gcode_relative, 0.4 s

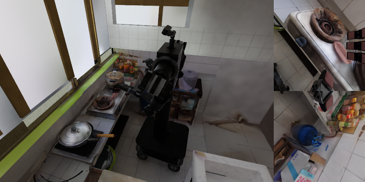R 355 -482 309, 93 -3 -36, -3 -100 1, 117, tips -37 84 167, 70 211 227, 66 238 202, 64 257 169. L 496 -13 180, 18 -76 -62, -94 -31 11, 90, tips -27 -95 161, 5 -190 194, -1 -215 170, -2 -231 138. Camera -197 1288 1226, 30 -77 -56, -93 -37 0

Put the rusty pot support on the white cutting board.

T2 G91 G1 X43.7 Y90.0 Z0.5 A4.7 B-1.3 C-6.9 S89.6
